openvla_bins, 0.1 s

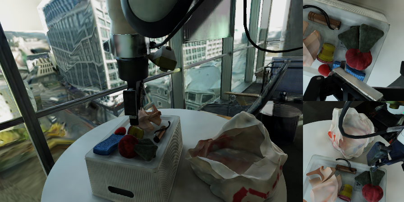R -41 40 457, 3 88 48, -8 48 -88, 85. Camera 498, -11 -93 -34

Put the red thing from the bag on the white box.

128 128 128 128 128 129 255
